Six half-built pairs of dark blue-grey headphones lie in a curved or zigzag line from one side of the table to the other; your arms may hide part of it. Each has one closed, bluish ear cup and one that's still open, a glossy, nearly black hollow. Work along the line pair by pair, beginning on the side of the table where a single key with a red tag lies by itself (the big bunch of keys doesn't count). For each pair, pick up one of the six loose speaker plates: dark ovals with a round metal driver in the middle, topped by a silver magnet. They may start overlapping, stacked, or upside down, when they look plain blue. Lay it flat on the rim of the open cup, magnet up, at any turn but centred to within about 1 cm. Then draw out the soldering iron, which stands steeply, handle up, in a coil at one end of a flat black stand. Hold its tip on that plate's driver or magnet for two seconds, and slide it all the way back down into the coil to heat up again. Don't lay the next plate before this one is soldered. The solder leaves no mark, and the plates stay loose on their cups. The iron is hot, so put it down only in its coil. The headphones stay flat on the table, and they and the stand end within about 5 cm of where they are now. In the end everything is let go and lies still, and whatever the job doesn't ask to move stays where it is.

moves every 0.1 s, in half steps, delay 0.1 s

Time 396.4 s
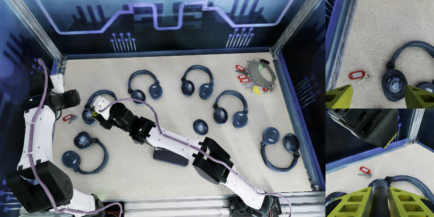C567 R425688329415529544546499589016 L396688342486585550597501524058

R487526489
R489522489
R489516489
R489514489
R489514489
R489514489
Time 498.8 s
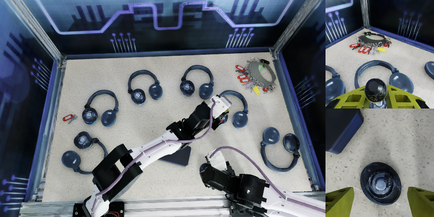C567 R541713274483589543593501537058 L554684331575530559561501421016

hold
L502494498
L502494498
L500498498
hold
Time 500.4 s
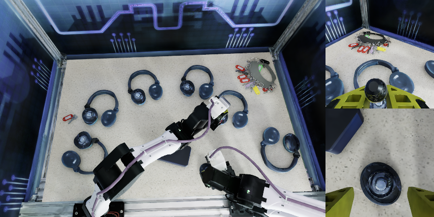C567 R541713274483589543593501537058 L554686331576529558561500421016

L494538497493498511490
L494532495493498509490
L494528495495498510490
L494526495495498510490
L496524498495498508490
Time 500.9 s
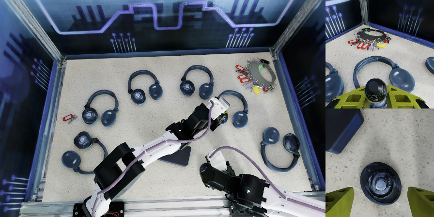C567 R541713274483589543593501537058 L554688331575531558561500421016

L496524498495498508490
L494522497495498508490
L496516500495498506490
L496510502
L498506502
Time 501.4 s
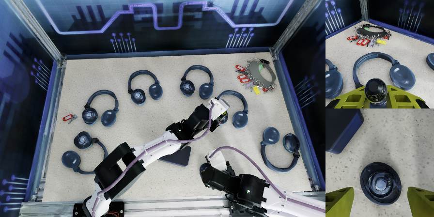C567 R541713274483589543593501537058 L553690331575534557561500421016

L498506500
L498506500
L498506500
L498506502
L498506502
L498506500
L498506500
L498506500
L498506500
L500504500
L500500502500500500490
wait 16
L502490502502500498490
L504480502505500494490
L506470505507500493490
L508460505509500489490
L508460505509500489490
L507462507509500489490
L507460507509500489490
L507460507509500489490
L508460505509500489490
L508462505509500489490
L507456507509500489490
L507450507509500489490
L502440502507498493490
L496432496507498495490
L482424482506494503490
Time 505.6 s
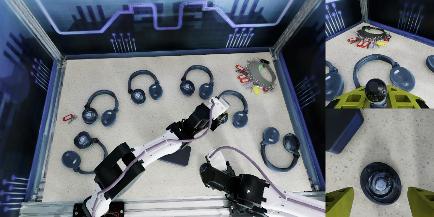C567 R541713274483589543593501537058 L554689331575534558561501421016

L467408468505490507490
L451380449507488513490
L439368433506484517490
L429380426506484521490
L423406428503482524490
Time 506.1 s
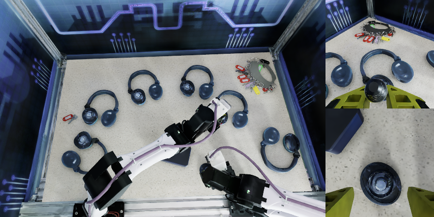C567 R541713274483589543593501537058 L548680325567542562566506425016

L422434434501480528490
L418448435499480530490
L416446435499478530490
L416432437501478526490
L414418437502476522490
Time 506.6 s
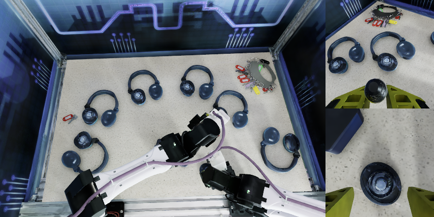C567 R541713274483589543593501537058 L537674312551556566569520430016

L410418436502474522490
L410426438502476522490
L404440438499474524490
L398452439499474526490
L410458454500478518490
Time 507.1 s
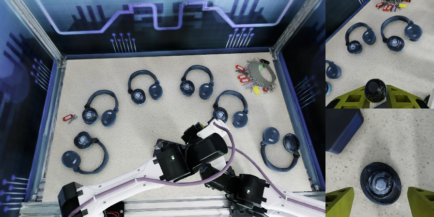C567 R541713274483589543593501537058 L527666301533564570571532437016

L412466461503480514490
L415472469503482510490
L428472474503484506490
L436482479504488504490
L441492484504490502490
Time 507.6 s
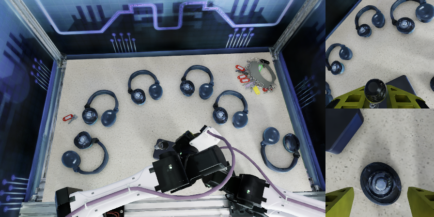C567 R541713274483589543593501537058 L518665295520568570572539442016

L445498486504492502490
L453494487506492501490
L461490492506494499490
L464492494506494497490
L464492494507494495490
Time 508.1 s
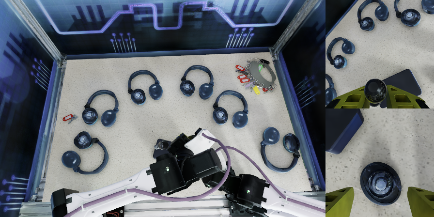C567 R541713274483589543593501537058 L514668294516569570571541443016

L468490497507496493490
L472486499507496491490
L474484501507496491490
L478480502507496491490
L480478500507496491490
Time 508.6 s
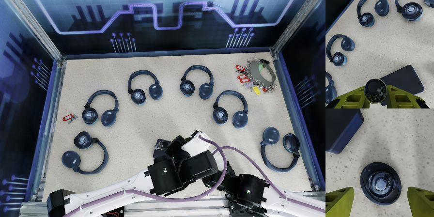C567 R541713274483589543593501537058 L512671293516570570571542443016

L480476500507496493490
L480476500507496493490
L478476500507496493490
L478476500507496493490
L482478500507496493490
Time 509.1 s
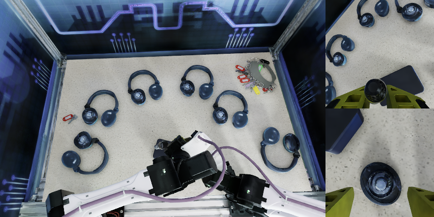C567 R541713274483589543593501537058 L511671293516569571571541443016

L490484501505496494490
L496496502
hold
L500504500
hold
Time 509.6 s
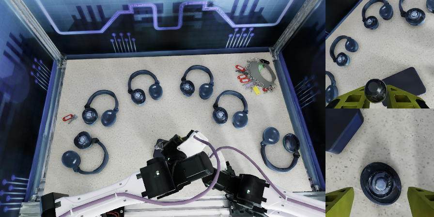C567 R541713274483589543593501537058 L509668293517567573574541446016

hold
hold
R500508500 L500506500
R500516500 L498510502
R500532500 L494520503
R500544500 L489526505
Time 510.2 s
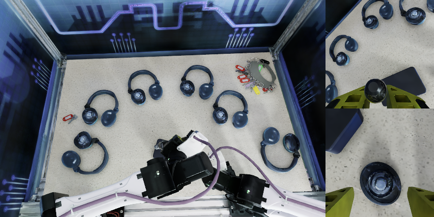C567 R541714274483589542593500537058 L509669293517567573574541446016

R494550501 L487526507502502498490
R487550505 L485520508
R483540506504500504500 L489516509502504496490
R483532506503500506500 L491514509502504496490
R483524508505500507500 L497510508502504496490
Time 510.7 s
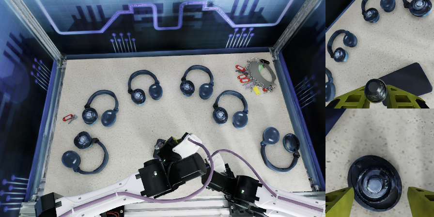C567 R543722273486590541593498537058 L505676294515567573574541447016

R485522507505500507500 L498508504500506498490
R487518507504500504500 L502498502500506498490
R489514507504500504500 L504494502500506498490
R491510507 L504494500
R493510505 L502496500
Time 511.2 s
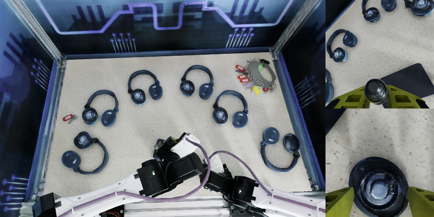C567 R542725273484589542593499538058 L505678294516566574575541448016

R495510506
R497508506
R498506504 L500500500
R498502504 L500504498
L498514498
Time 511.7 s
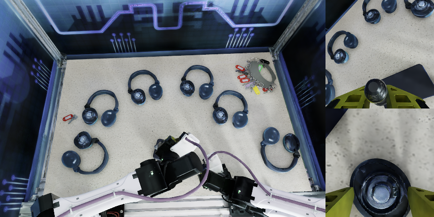C567 R541726274483589542593500538058 L504677295516565574574541447016

L496522498
R504502500 L494526499
R504502500 L494528501
R504502498 L494530503
R504502498 L496530504
